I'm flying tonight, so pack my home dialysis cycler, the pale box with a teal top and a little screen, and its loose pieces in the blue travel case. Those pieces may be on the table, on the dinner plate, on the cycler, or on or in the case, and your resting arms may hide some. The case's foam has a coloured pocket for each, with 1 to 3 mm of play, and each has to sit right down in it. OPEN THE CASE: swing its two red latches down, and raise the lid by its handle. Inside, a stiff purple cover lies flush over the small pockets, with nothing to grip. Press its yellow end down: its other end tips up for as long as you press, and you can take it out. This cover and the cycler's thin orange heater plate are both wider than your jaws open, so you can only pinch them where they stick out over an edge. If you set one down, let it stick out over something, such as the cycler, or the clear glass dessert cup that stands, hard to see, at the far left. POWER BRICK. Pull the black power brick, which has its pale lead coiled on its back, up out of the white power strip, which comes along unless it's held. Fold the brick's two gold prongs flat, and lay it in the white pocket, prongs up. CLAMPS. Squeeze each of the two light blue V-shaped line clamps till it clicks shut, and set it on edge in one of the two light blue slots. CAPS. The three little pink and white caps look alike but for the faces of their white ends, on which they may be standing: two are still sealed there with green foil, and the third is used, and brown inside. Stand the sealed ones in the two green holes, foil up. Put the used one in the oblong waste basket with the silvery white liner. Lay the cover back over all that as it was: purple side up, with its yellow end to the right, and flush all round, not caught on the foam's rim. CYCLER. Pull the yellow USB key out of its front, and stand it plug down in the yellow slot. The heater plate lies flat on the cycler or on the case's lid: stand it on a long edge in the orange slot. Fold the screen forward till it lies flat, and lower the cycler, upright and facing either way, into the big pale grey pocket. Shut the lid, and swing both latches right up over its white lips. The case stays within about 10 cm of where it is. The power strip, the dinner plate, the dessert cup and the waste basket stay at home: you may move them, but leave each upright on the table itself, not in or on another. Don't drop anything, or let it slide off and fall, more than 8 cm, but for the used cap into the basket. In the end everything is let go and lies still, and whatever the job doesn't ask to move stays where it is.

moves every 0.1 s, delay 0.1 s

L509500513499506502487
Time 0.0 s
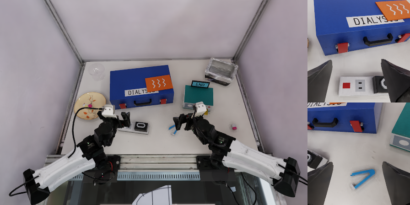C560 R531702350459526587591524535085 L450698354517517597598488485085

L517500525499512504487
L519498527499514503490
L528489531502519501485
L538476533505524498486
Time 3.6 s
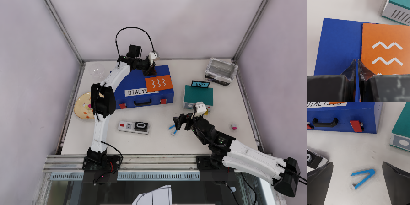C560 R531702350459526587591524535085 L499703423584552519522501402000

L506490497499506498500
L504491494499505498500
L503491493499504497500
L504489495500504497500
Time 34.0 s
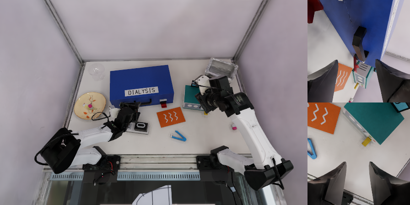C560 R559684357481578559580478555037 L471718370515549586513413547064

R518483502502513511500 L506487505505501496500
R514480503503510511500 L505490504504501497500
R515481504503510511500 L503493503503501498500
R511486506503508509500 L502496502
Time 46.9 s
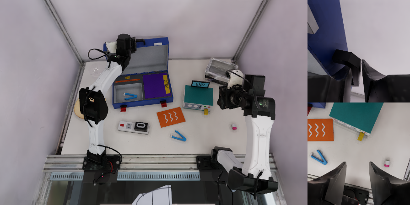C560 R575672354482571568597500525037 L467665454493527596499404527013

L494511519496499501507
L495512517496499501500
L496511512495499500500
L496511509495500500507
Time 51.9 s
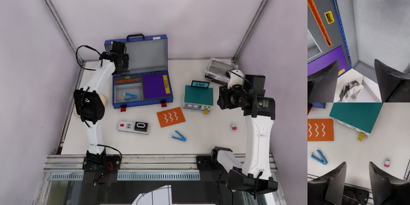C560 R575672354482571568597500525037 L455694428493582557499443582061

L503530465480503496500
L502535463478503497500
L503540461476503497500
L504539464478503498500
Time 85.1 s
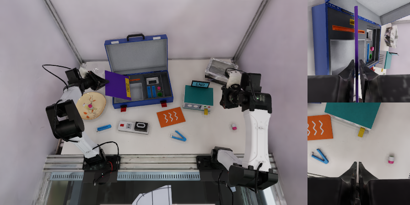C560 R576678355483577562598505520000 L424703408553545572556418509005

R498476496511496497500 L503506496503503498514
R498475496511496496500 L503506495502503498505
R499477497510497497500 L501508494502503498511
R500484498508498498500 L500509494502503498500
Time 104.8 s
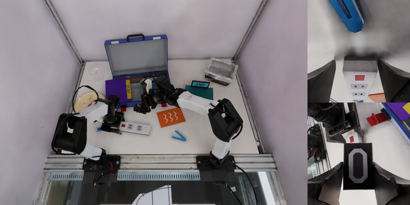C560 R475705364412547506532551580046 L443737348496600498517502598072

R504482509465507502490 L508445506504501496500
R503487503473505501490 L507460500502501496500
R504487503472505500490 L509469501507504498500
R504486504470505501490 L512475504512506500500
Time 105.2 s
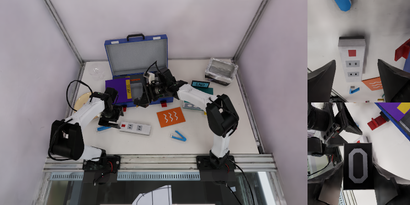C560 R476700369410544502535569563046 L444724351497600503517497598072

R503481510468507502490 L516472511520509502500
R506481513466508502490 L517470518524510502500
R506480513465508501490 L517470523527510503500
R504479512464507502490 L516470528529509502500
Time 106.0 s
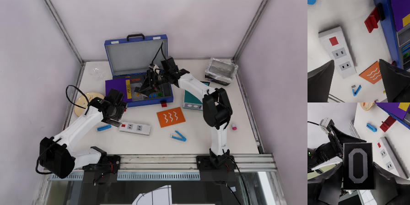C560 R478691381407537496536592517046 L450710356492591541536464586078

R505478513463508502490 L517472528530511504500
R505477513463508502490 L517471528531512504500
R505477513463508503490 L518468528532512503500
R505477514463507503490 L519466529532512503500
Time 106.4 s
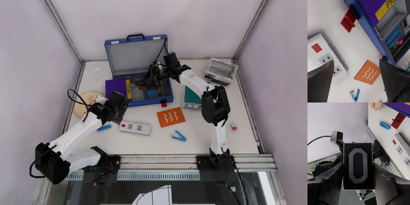C560 R479685386406533495533594489046 L453705360493578562548448571078

R504477515463507503490 L520464529532512503505
R504476518465507504490 L521462529533512503505
R503479515469506503490 L521461528533512502505
R503481512474505503490 L521459527534513502500
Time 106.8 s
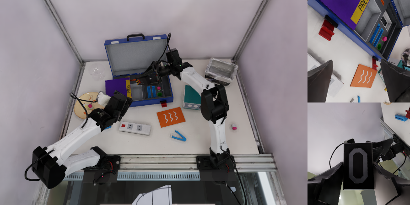C560 R480680392404528495528587460046 L456700366497561579558437551083

R502486506481503502490 L522455527534513502500
R501489502487501501490 L523453526535513502500
R501492500491500501490 L523451525535513501500
R501494500493499501490 L522449524536513501500
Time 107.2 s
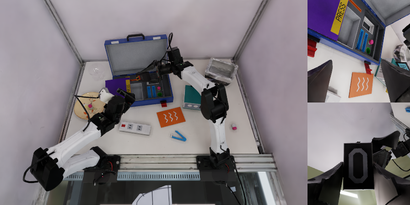C560 R480678394403526496524582448046 L459695372503541591567431529084

R501495500494499501490 L522447523536514501500
R501495500494499500490 L524446521536515501500
R501496500495499500490 L525446520536517501500
R502498499496500500490 L524445517537517501500
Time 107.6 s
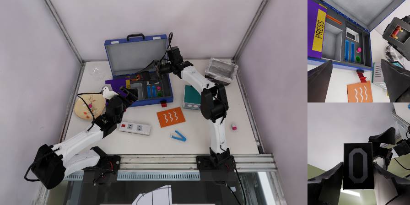C560 R480676394403525494524581446046 L463689378510519598573431505084

R502501499496500499490 L520450510531514499500
R501503498497500499490 L520449506530514499500
R501504498 L519450504529514499500
R500503499 L517454504528514499500
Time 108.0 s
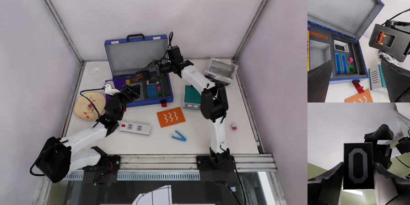C560 R480675394403524494524579443046 L466683383519500598575435486084

R500502499 L514462500523512499500
R500502499 L514463497521511499500
R500502499 L513463495521511499500
R500502499 L512465497520510499500
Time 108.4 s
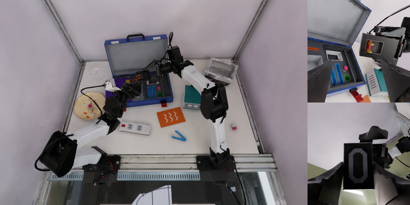C560 R480676394403524493524579443046 L468679386525488596574439473084

R500502499 L512467497520510500500
L512467496520510499500
L512465495520510499500
L510467494518509498500
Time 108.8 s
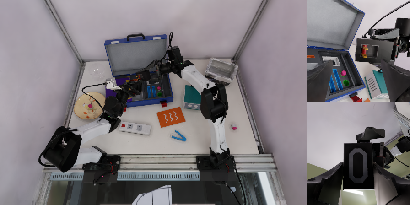C560 R480676394403525493524578443046 L470677388529482594574442466084

L508468492516508498500
L507469491514507498500
L507471490513506498500
L507473491512506498500
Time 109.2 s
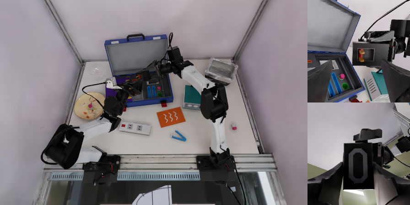C560 R480676394403525493524578442046 L471676389531478592574444462084

L506473491512505498500
L506475492511505498500
L504479493509504498500
L502484495506502498500
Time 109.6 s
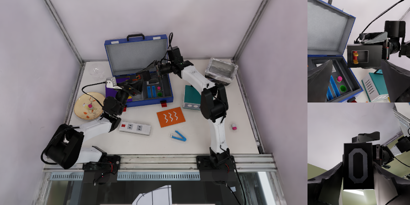C560 R480676394403525493524578442046 L472673388534473590572446456084

L501488497504501498500
L499493498
L499495499
L499497500
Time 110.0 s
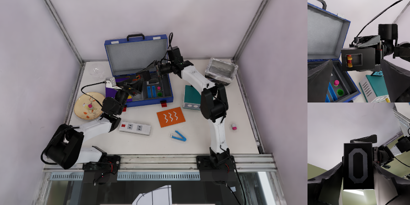C560 R480677394403525493524578442046 L472670387536469588571448453084

L500499500
hold
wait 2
L508501497497493503500
L516500493496486507500
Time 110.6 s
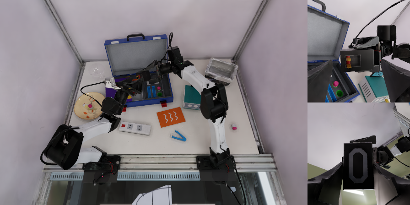C560 R480676394403525493524578443046 L472669386535467588571448452084

L518501496495485508500
L511504503495485508500
L498511514495486507500
L493517520495488506500
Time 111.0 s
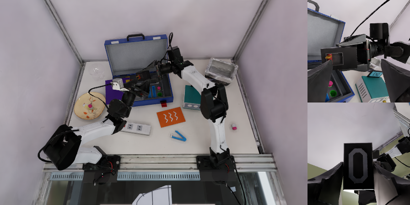C560 R480676394403525493524578443046 L480665383531468590575450457084

L498519517495492505500
L501514513496495504500
L502508508498497502500
L502505505
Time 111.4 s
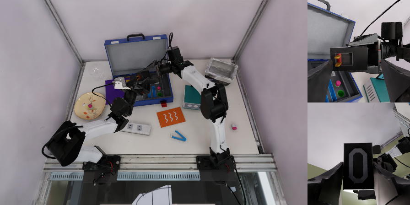C560 R480677394403525493524578443046 L479669386525472593580452464084

L505504503
L508502503
L509500503
L511498503
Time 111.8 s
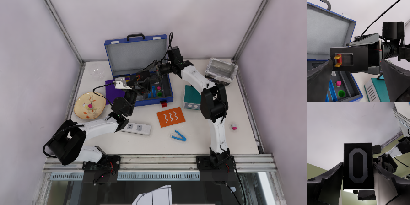C560 R480676394403525493524578443046 L480669387525473593581452465084

L511499503
L512499502
L511499501
L513499501
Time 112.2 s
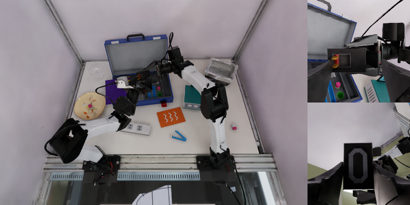C560 R481676395403525494524578443046 L481669387522473594582453467084

L515499502
L517498502
L519498502500503500500
R497500499 L517498500500504500500
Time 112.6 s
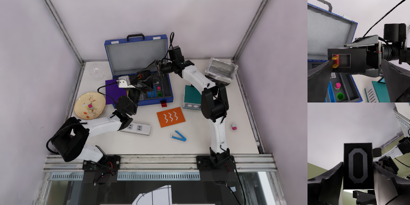C560 R481676395403524494523578442046 L482669388520474594583453469085

R497500498 L516498499500505500500
R497500498 L515498498500505500500
R497500498 L515498498500505500500
R497500498 L515498498500505500500
R497500498 L515498498500505500500
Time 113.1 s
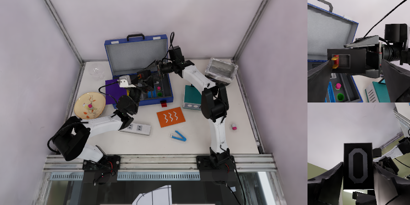C560 R481676395403524494523578442046 L483669389519474595583453470085

R497500498 L514498497500506500500
R497500498 L514498497501506499500
R498499498 L513498496501506499500
R498499498 L512498496501506499500
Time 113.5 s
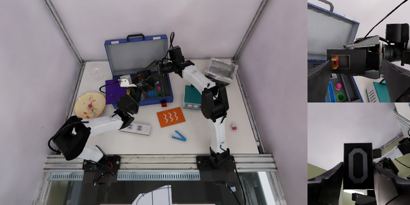C560 R482676396403525495523578442046 L483669389518475595584454471085

R497499497 L511498495501506499500
R497499497 L511498495501506499500
R497499497 L511498495501506499500
R497499497 L511498495501506499500
R497499497 L510498495501506499500
R497499497 L511498495501506499500
R497499497 L511498495501506499500
R497499497 L511498495501506499500
R497499497 L511498495501506499500
R497499497 L510498495501506499500
R497499497 L507496490501506499500
R497499497 L504494486501506499500
R497499497 L500492482501506499500
R497499497 L497492479501506499500
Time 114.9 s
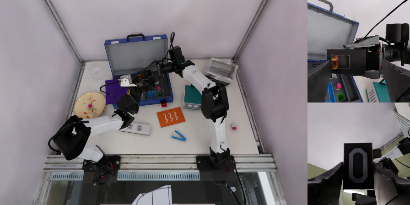C560 R482676395403524494523578442046 L483668389519475595584454471085

R497502499 L490496484502508497500
R497505503 L484503491503509496500
R500508506499502498490 L486505495503509496500
R501508507499503498490 L484507499503508495500
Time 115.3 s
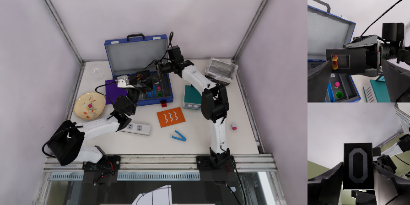C560 R480674393403523492524579444046 L482666386523474594582453467085

R503507507 L482507499503507495500
R503505505 L480507500503506494500
R503504504 L481506499502503495500
R503504503 L480506500501501496500
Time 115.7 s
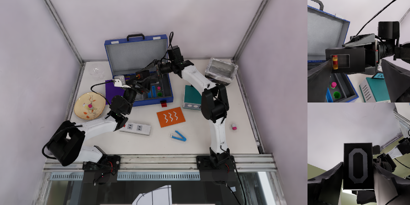C560 R480675394403525495524579444046 L481667387531471590576451458085

R503504502 L478507501501500496500
R503503502 L475508502501500496500
R502503502 L475508502502500496500
R502502501 L474508503502499496500
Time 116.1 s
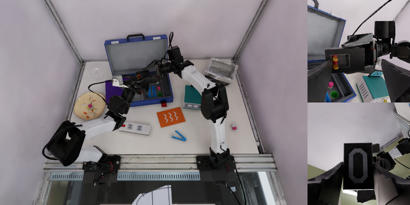C560 R480676394403525495524579443046 L480668387537469588572449452085

R502500501 L474507503501496497500
R502498500 L476509504500494498500
R502497499 L476509504500492498500
R501497499 L476509504500491498500
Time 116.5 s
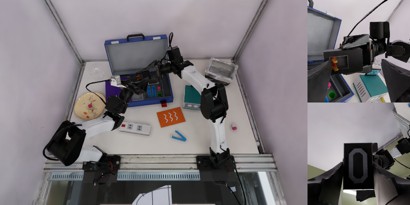C560 R480677394403525494524578443046 L479668386541467585568448448085

R500498499 L476509505499491499500
R500498499 L475510505499491499500
R500498499 L477509506498491500500
R501498500 L482508505498492500500
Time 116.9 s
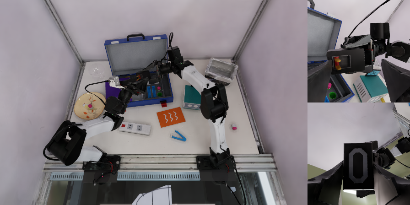C560 R480677394403525494524578442046 L477668386539466585568448448085

R501498500 L489503503499494500500
R500498500 L493500502499496499500
R500498499 L495500502500497500500
R500498499 L497501501
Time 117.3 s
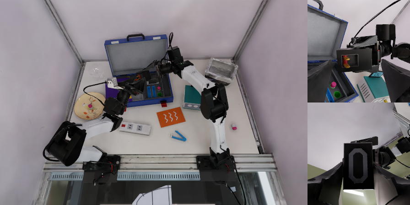C560 R480677394403525494524578442046 L474669387535466587570447451085

R500498500 L499502501
L500502501
hold
R500498500
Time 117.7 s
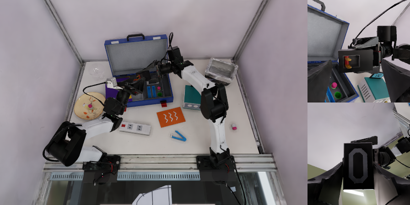C560 R480677394403525494524578442046 L474669387534466588570447453085

R500498500
hold
L508500495497494505500
L515498490495488508500
L516498492495487509500
L515497497496489508500
L504499510497489505500
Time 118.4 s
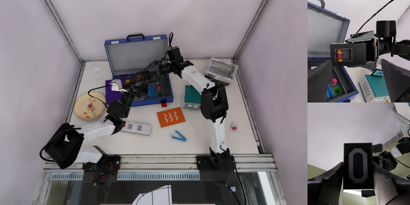C560 R480677394403525494524578442046 L478669383531470590575450457085

L500502516497491503500
L505504514497495502500
L507501511
L508496506
